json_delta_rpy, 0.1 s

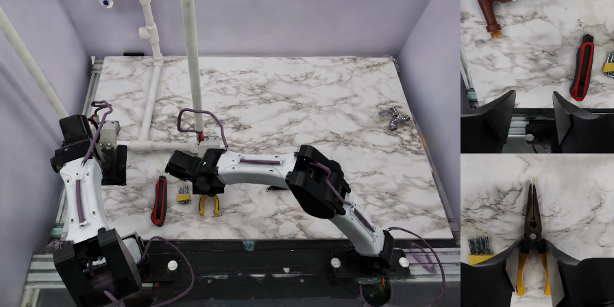R 233 124 19, 51 0 -86, 2 -100 1, 36. L 204 373 125, 42 0 -91, 1 -100 0, 53. Camera -193 82 942, 50 -2 -86, -2 -100 1

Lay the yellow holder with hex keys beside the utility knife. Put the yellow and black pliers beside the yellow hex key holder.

{"right": {"position": {"x": -0.1, "y": 0.3, "z": 0.4}, "grip": 0.29}, "left": {"grip": 0.61}}
